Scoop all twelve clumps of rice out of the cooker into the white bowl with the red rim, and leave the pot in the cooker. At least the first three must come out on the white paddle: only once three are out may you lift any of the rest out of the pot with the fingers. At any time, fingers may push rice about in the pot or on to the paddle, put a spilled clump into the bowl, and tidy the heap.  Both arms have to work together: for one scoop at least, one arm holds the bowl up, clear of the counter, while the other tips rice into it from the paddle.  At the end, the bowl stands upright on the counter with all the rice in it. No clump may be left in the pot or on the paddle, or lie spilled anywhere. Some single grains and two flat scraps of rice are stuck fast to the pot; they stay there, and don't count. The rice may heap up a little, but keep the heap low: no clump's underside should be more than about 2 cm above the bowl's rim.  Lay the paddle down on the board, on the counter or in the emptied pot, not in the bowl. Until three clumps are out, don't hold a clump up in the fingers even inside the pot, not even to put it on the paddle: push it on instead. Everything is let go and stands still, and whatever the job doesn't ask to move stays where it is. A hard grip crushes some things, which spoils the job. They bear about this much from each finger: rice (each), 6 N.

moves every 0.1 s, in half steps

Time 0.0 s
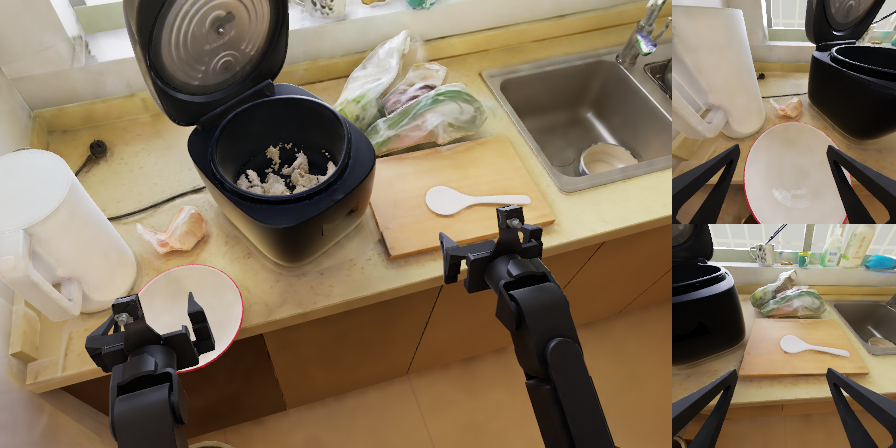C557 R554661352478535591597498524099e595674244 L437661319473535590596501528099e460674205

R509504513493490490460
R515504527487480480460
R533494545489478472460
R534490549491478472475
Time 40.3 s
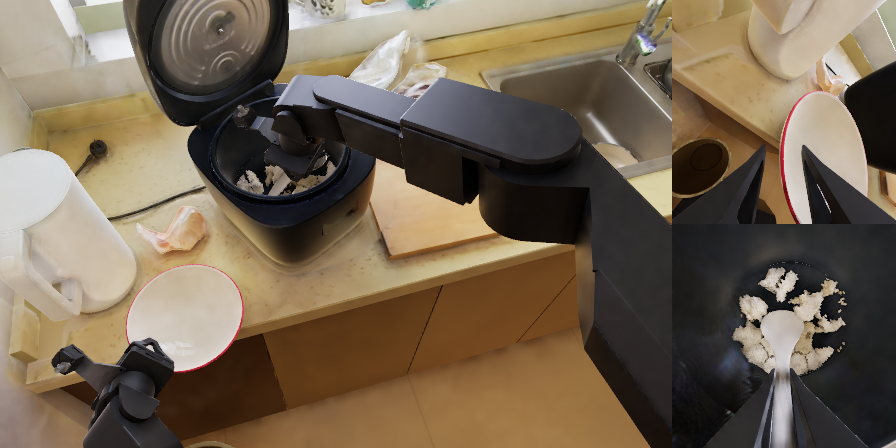C557 R484661379490599514540491591016e547588326 L428685310478563574559448561040e466675206

R486506504495502494490
R490510507498502501490
R494512507498500506490
R495512503498500506490
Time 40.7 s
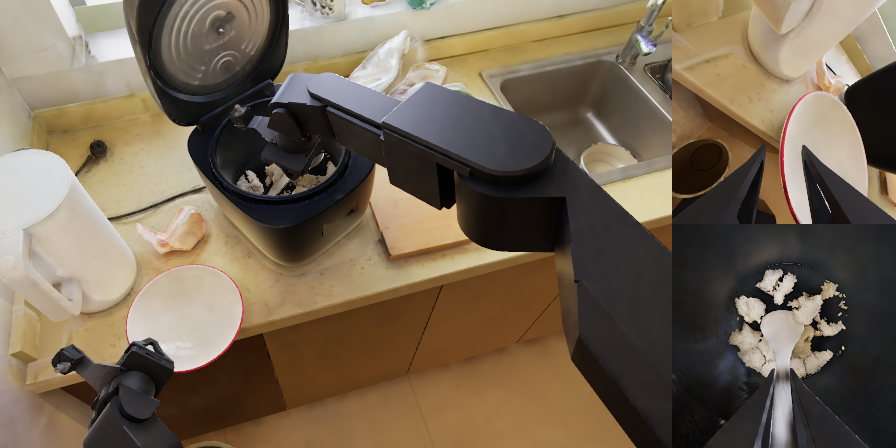C557 R483662380491599513540492591016e542589325 L428685310478563574559448561040e466675206

R490510499500498506490
R486510498504496509490
R500500500500500500490
R500500500500500500490
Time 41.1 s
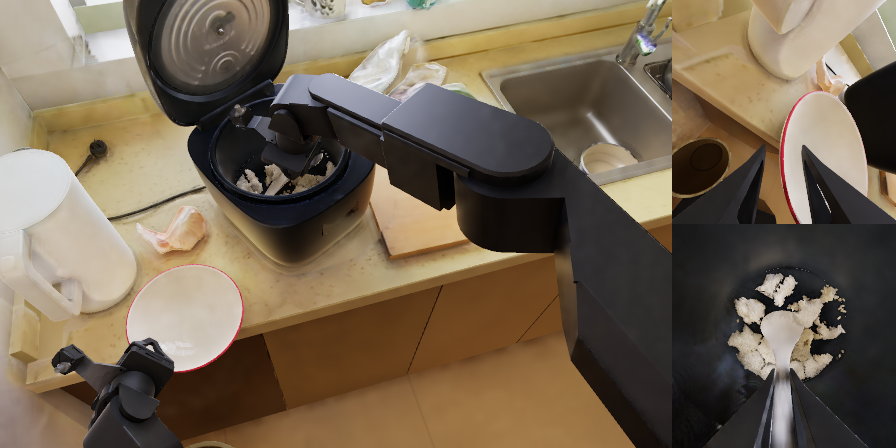C557 R482663381489598514539491592016e542589325 L428685310478563574559448561040e466675206

hold
hold
hold
R499494496
R503490490498500499490
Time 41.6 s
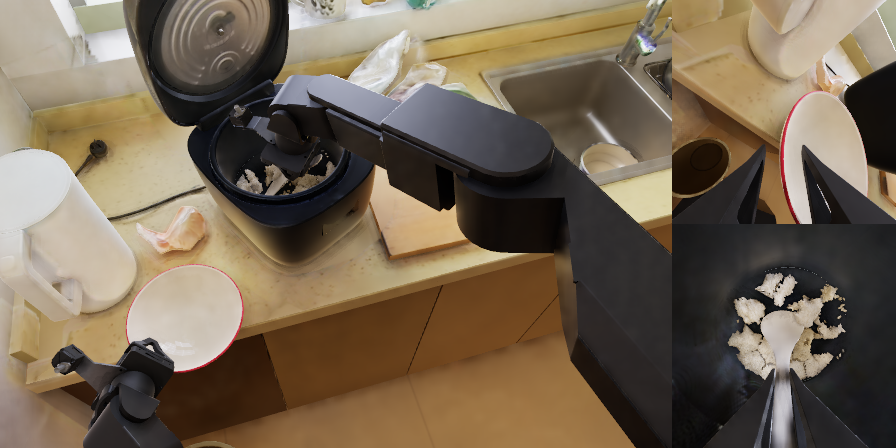C557 R482663381489598514540491591016e541589324 L428685310478563574559448561040e466675206

R498492493496498501490
R490496499493496504490
R487496501494500505490
R488498499
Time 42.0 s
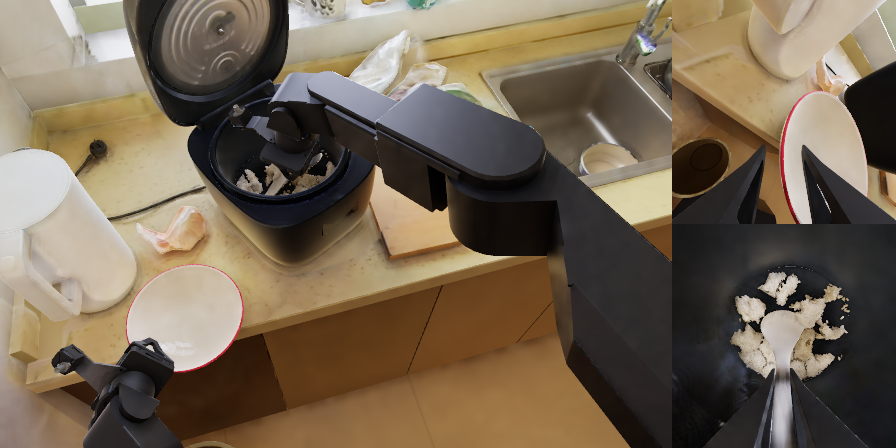C557 R482663380490599512538493592016e540590324 L428685310478563574559448561040e466675206

R494498498
R494498498
R495498496
R495498496
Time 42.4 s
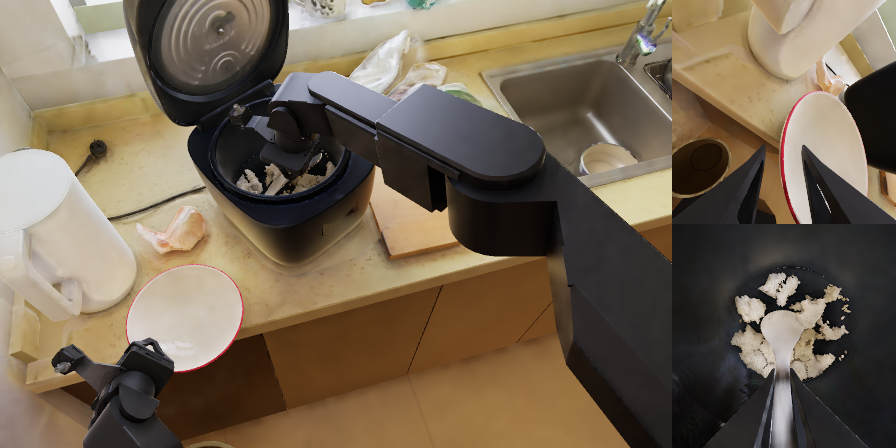C557 R482663380489599511539494592016e540590324 L428685310478563574559448561040e466675206

R495498496
R497498497
R497498497
R496498499
R496502501500498508490
R494506505502498515490
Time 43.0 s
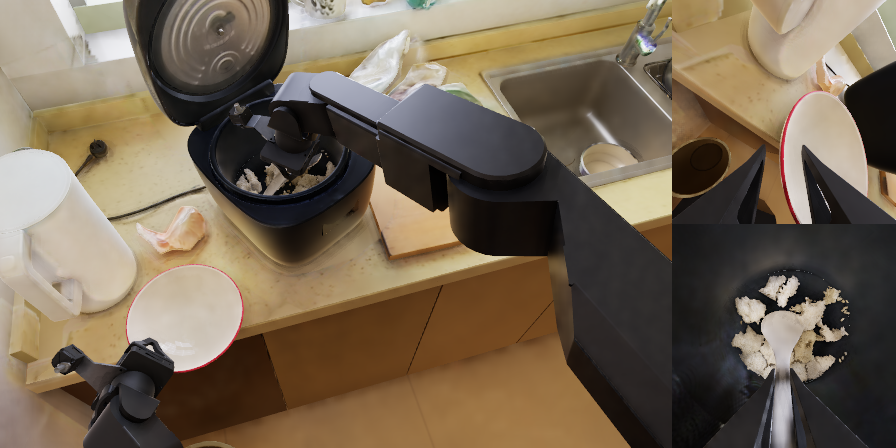C557 R481663381485598512539495592016e541590324 L428685310478563574559448561040e466675206

R494510505504498516490
R494512500503498511490
R492506498503498505490
R490506499504500507490
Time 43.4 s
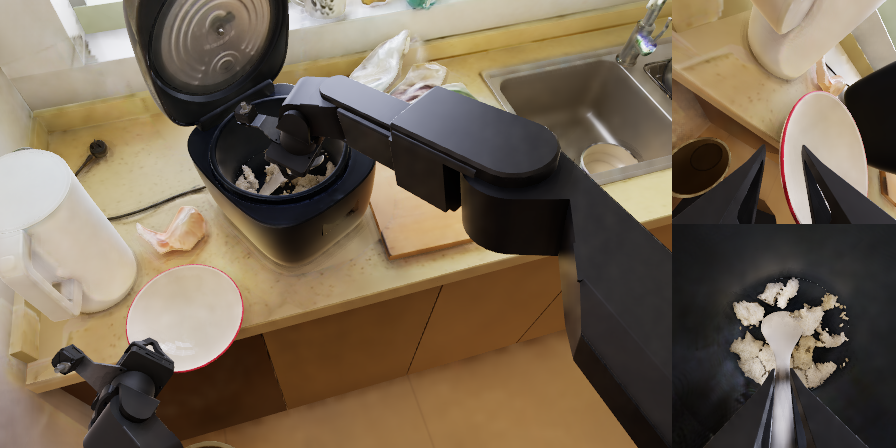C557 R481664382478597514540496592016e544591325 L428685310478563574559448561040e466675206

R489508501505498512490
R492510500506496516490
R490510497506496514490
R491504495504496514490
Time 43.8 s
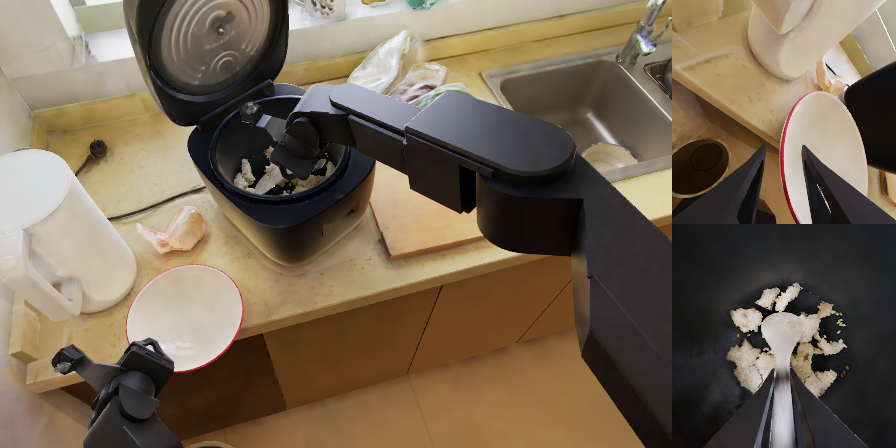C557 R480666383469593517540496592016e549592327 L428685310478563574559448561040e466675206

R489498495505496512490
R489492495505496512490
R487486496505496512490
R484484497505496512490
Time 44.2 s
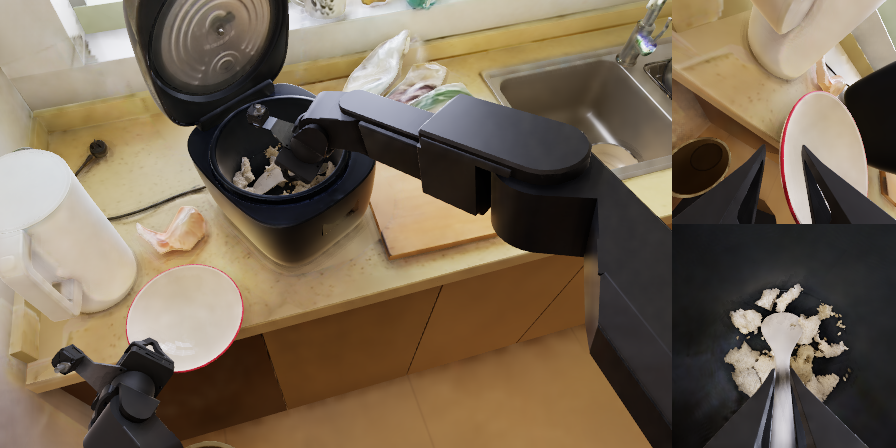C557 R480667383463591519540497592016e553593328 L428685310478563574559448561040e466675206

R482484499507496512490
R482482499505496510490
R480484496503496505490
R482488497
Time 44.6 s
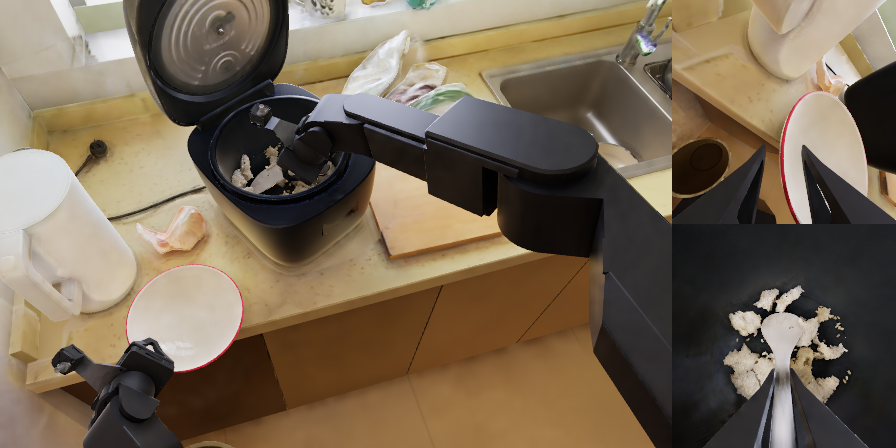C557 R480667384460589521540497592016e555594328 L428685310478563574559448561040e466675206

R482492497
R500500500500500500490
hold
hold
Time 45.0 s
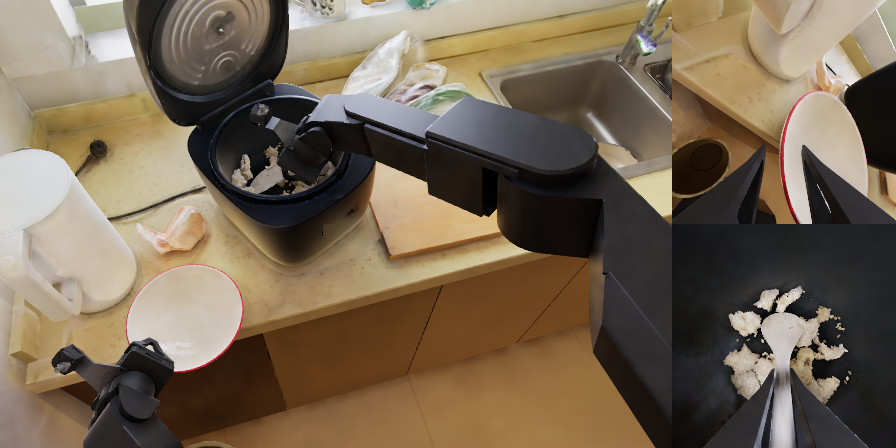C557 R480667384459589521540497592016e555594328 L428685310478563574559448561040e466675206

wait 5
R492488500503498503490
R486478498505498504490
R482464497505498506490
R481454494503498505490
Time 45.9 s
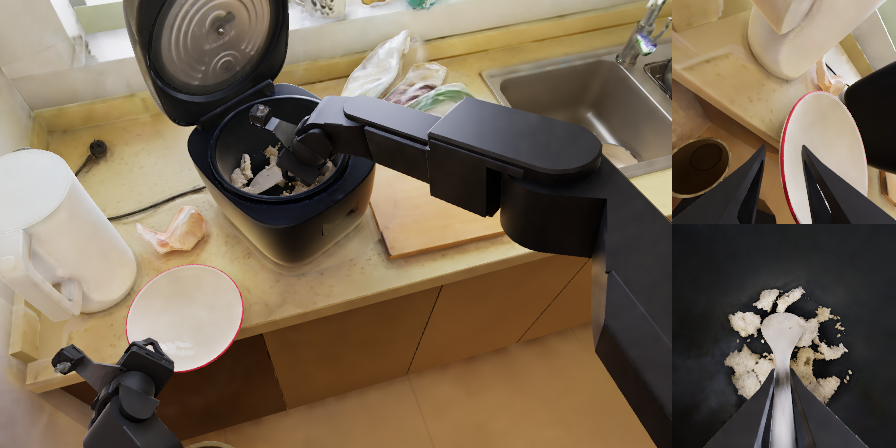C557 R480666383459589522541496591016e557594329 L428685310478563574559448561040e466675206

R485448496502496515490
R490444499501496525490
R498440501504498530490
R504442501507498527490
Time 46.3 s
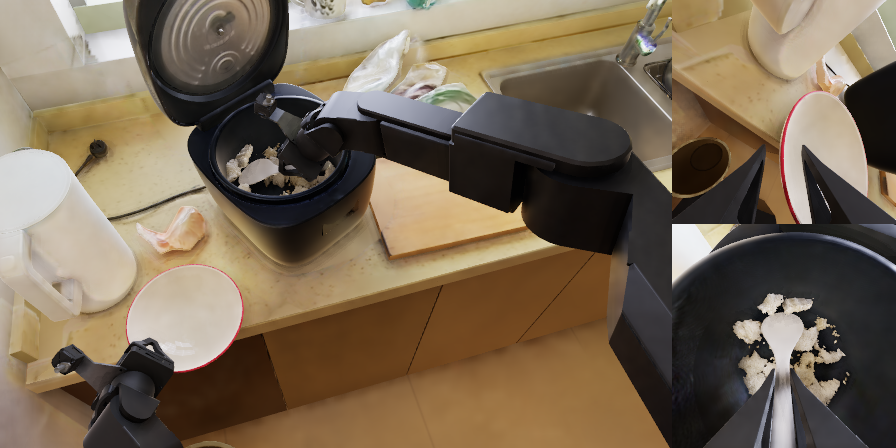C557 R478659382446581522539502592016e564593330 L428685310478563574559448561040e466675206

R510448501512498531490
R520456510516502532490
R519458507513502533490
R519464507513502529490e559522496
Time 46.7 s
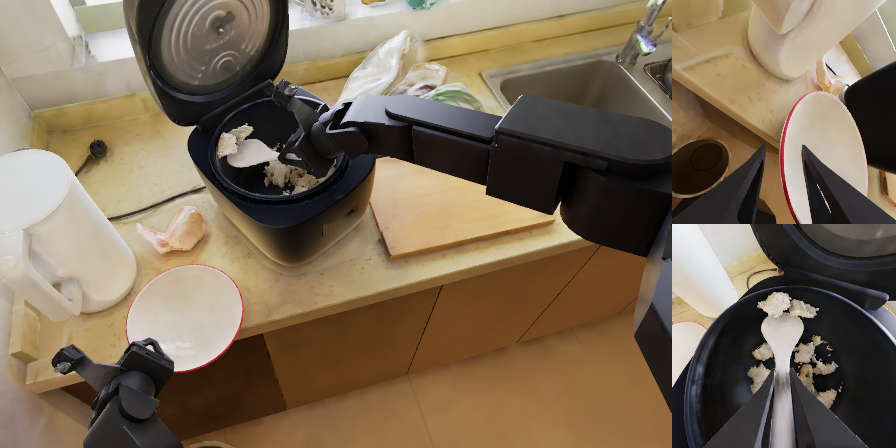C557 R479651381429564528537502593016e576594330 L428685310478563574559448561040e466675206

R519472507513504529490e556528495
R519472507512504531490
R520472510512502524490
R521476512511504520490
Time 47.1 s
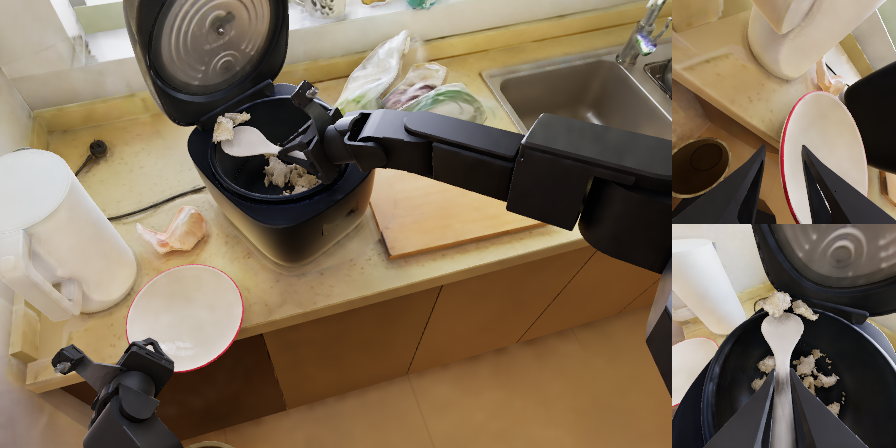C557 R479646379417546531537503593016e583599329 L428685310478563574559448561040e466675206

R520484516507504510490
R527506516
R531512523501508496490
R532510526501508496490
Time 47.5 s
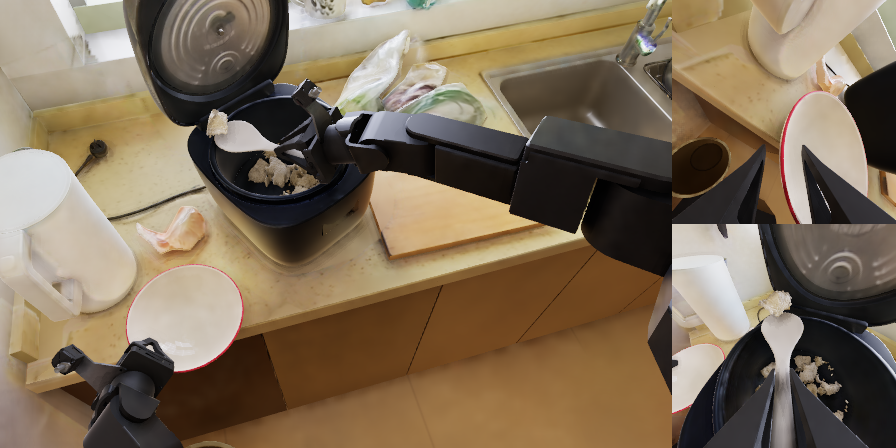C557 R478644378415542531535503593016e585600329 L428685310478563574559448561040e466675206

R530508525501506496490
R531510528501508496490
R524508524501506496490
R515506515
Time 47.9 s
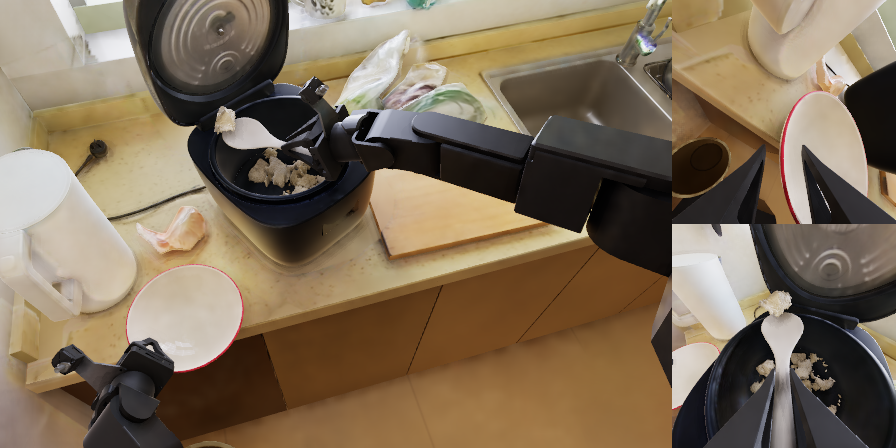C557 R481644380416543533537502593016e586600329 L428685310478563574559448561040e466675206

R508504509
R505502506
R505502506
R503502503
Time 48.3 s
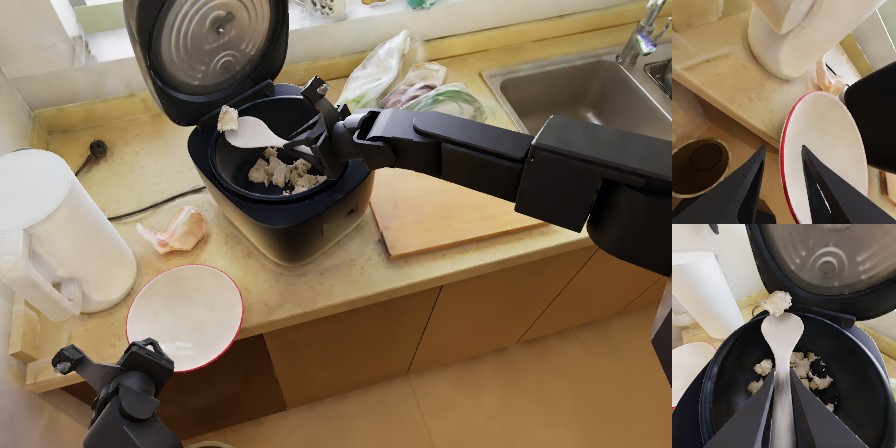C557 R482645381416543533538502593016e586600329 L428685310478563574559448561040e466675206

hold
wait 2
R500488500497500510490
R501478498495500517490
R504478499493502523490
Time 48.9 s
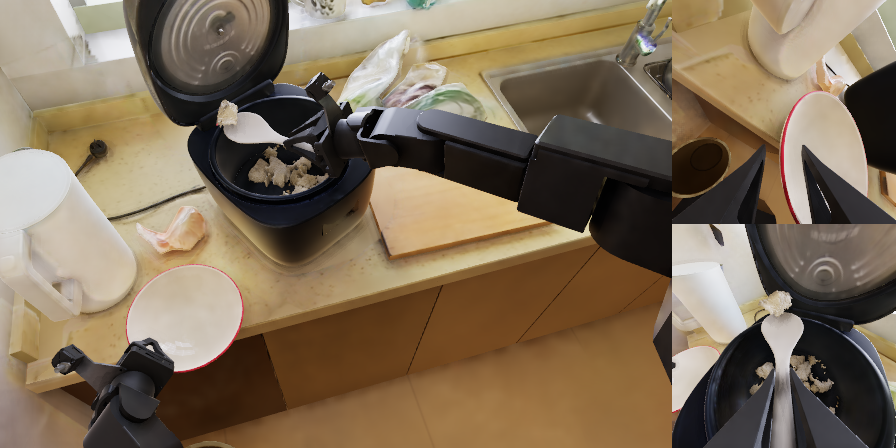C557 R482642381413538533537505593016e587600329 L428685310478563574559448561040e466675206

R504482495493502525490
R503490488493500523490
R502488486495500524490
R502484486495500524490
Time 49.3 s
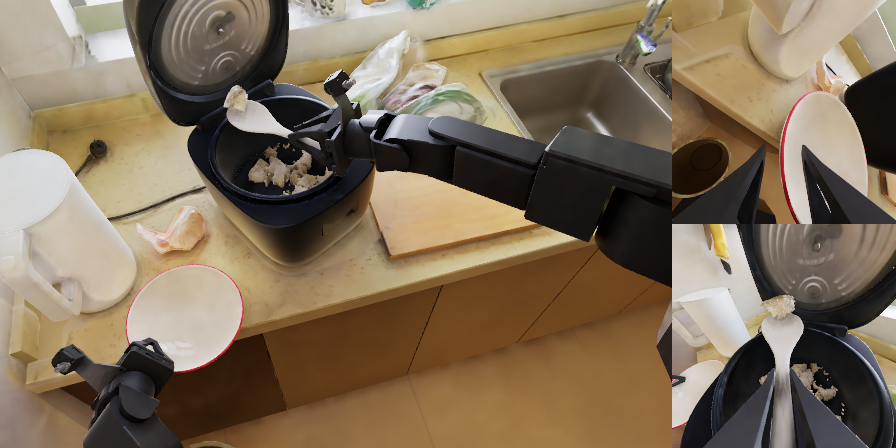C557 R484639381409525534537512592016e590604327 L428685310478563574559448561040e466675206

R501484484495498524490
R498492487496498515490
R496498491496500507490
R496496493
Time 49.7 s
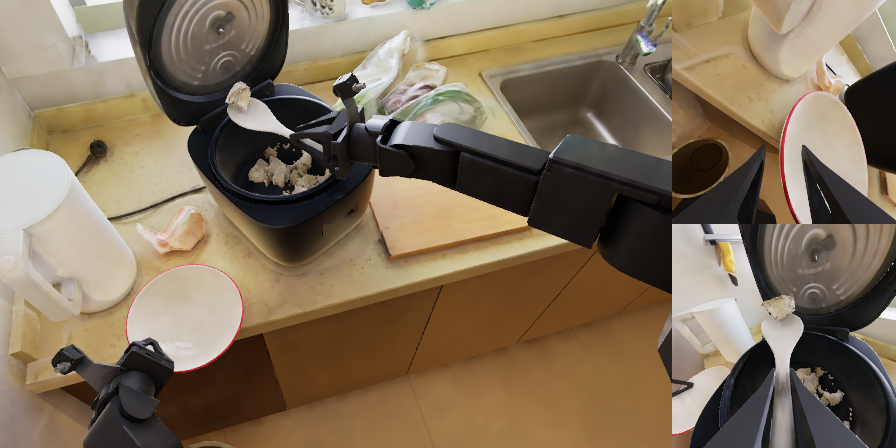C557 R484638380407519533536516592016e592606327 L428685310478563574559448561040e466675206

R494494492
R496496493
R496496493
R497498495
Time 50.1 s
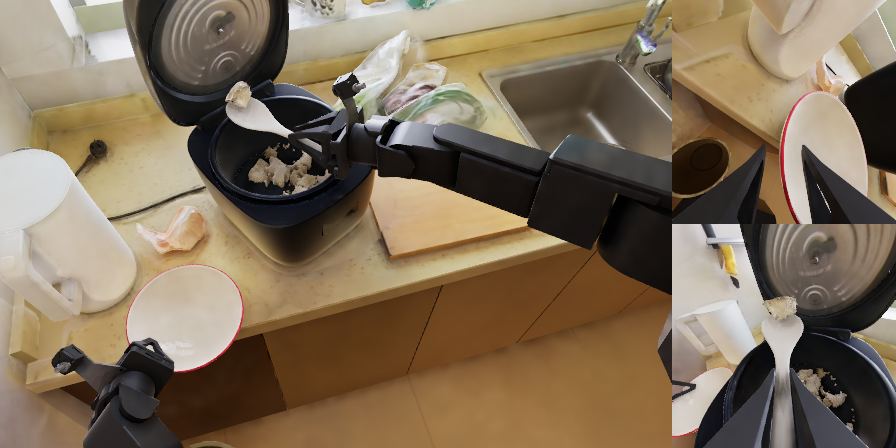C557 R484638380407518533535517592016e592606327 L428685310478563574559448561040e466675206

hold
hold
hold
hold
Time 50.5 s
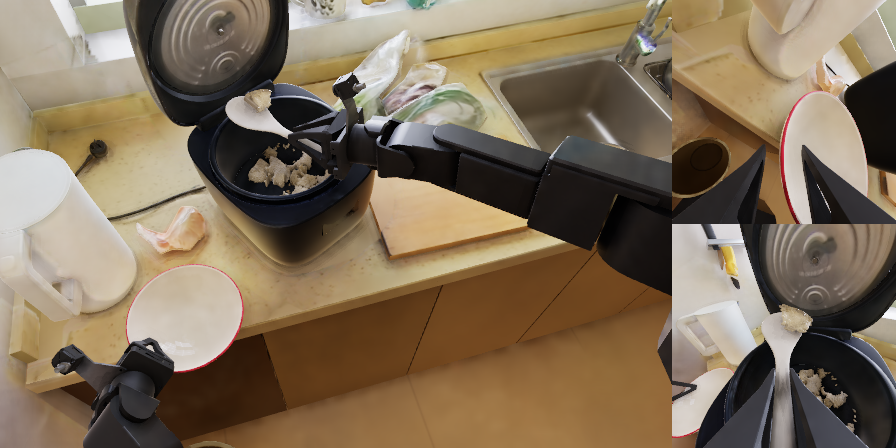C557 R484638380407517533535518592016e592606327 L428685310478563574559448561040e466675206

hold
hold
R499486496514502481490 L500500500500500500460
R500470492528506462490 L500500500500500500460
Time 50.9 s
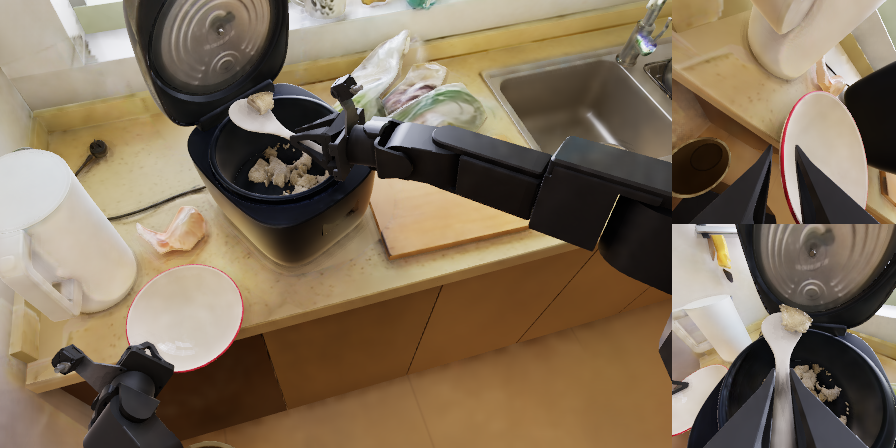C557 R485640380411525537540511591016e592605327 L428685310478563574559448562016e466675206

R494452477535502458490 L500500500500500500475
R484440470535500464490 L500500500500500500494
R478480460521498479490 L498498499500500500495
R478522454507494492490 L500498500500500500495
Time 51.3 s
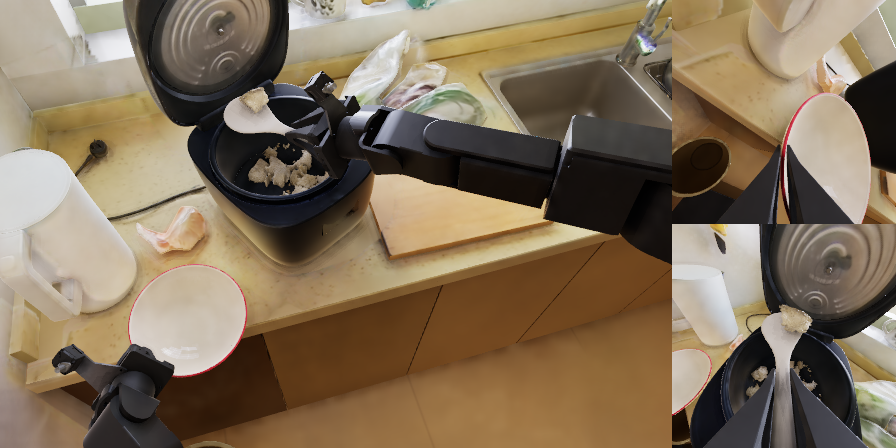C557 R483633376418535545543486589016e593598328 L428685310479563574559448562006e466675207

R478544452502496494490e490534497 L499484502
R476552445e487546494 L499470502
R463538420496498501490 L496458513
R451512411 L495448526507502504495
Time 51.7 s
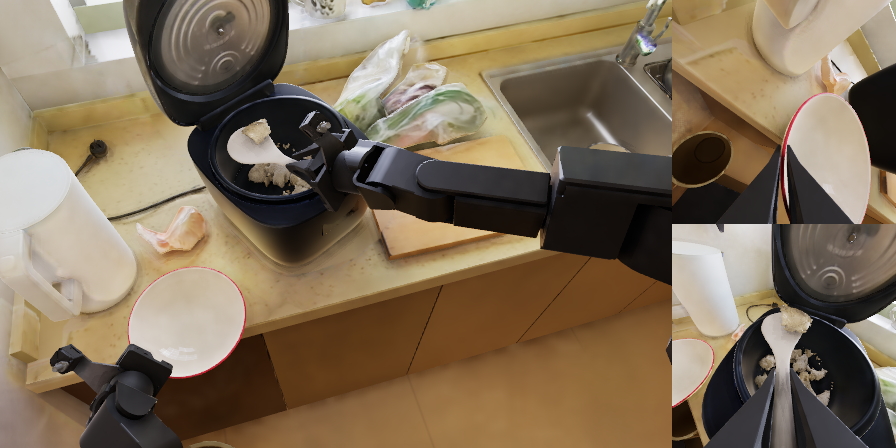C557 R483643368421538548546486588016e593605327 L428684310480567572557448564006e465675208

R439494395501492502490 L491442539509502505495
R440498391501492502490 L490446543509502505495
R444512390499490502490 L490454541507500504495
R448524391498490499490 L491466539
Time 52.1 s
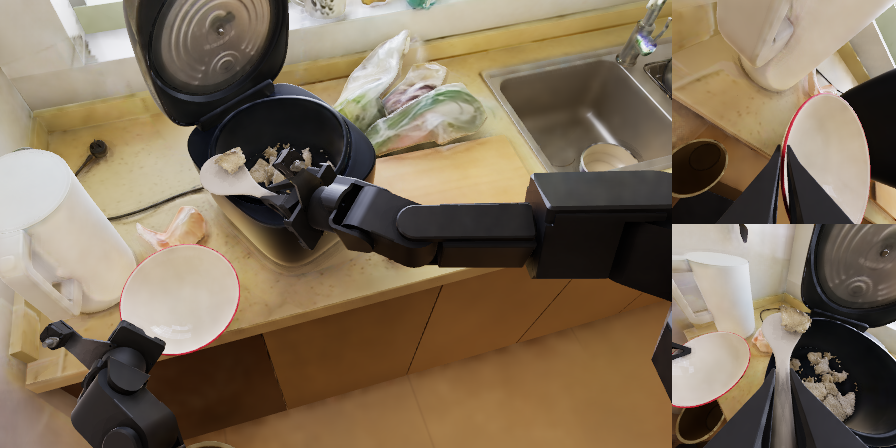C557 R475643352420536548546486588016e588610326 L426678317479564574557447563006e462675215

R454532399499492498490e457548490 L497476526e480494525
R455534404499490498490e456550487 L500482515e485496510
R458544409496492499490 L498486506
R459542417499492498490 L500488506
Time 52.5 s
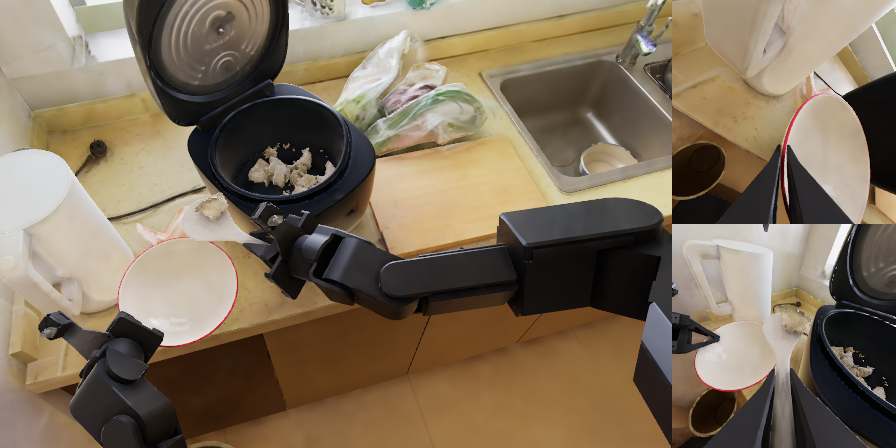C557 R469650337420538546544486589016e581618324 L425677318478564573558448563006e461674217

R461550420495492494490 L503488505
R462554422493492494490 L503488505
R469558441477490485490 L501488504
R477566464463492477490 L501488504
